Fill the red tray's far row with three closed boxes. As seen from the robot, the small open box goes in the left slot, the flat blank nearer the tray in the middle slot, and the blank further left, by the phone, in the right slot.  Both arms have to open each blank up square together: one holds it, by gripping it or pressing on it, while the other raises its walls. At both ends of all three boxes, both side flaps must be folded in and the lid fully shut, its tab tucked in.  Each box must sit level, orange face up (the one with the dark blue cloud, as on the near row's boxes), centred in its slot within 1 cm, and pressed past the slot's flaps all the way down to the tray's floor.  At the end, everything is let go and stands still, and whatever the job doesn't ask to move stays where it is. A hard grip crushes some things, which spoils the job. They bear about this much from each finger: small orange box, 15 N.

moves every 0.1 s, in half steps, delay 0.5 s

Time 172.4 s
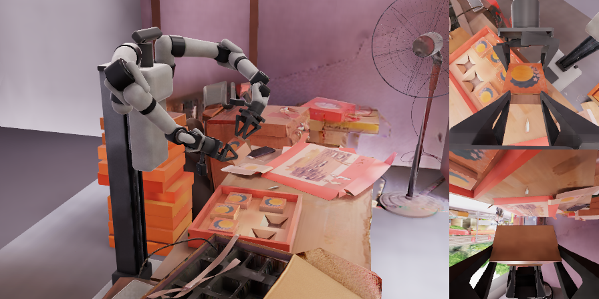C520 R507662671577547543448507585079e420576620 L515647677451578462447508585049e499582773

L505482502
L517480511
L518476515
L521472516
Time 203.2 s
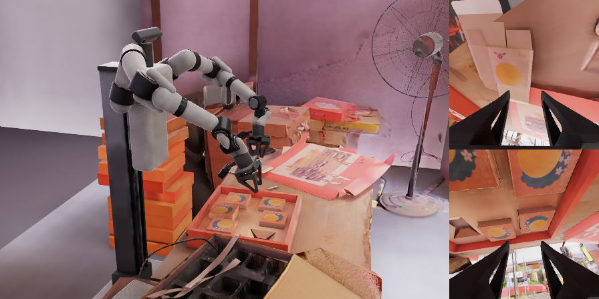C520 R530678633546589498531486594050e438584621 L538696752500595469564524573051e483605805

R479490548508506504495
R473490567510506503495
R481492541507504502500
R484494538507504502495
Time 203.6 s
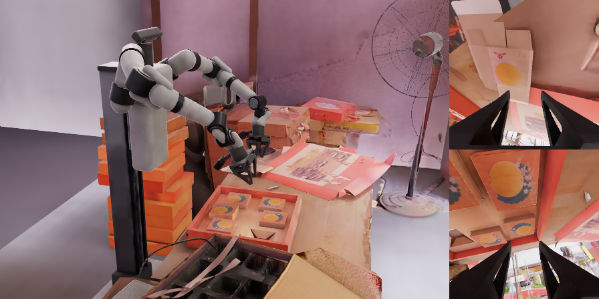C520 R526675644544590503533480592043e435582621 L538696752500595469564524573051e483605805

R483496547508506504495
R474498569510504505495
R483500547506504504500
R485502548508504504495
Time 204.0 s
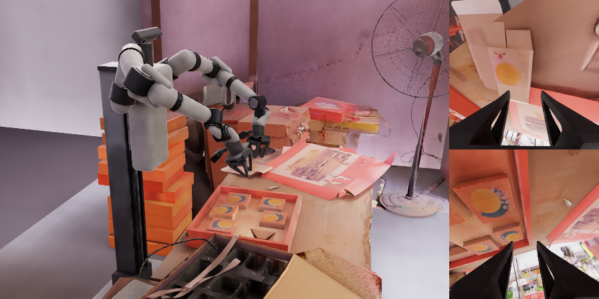C520 R522674656543590508536475590037e434581620 L538696752500595469564524573051e483605805

R483506559510504503495
R473510578511502507500
R480508556508502505500
R485508552508502504495
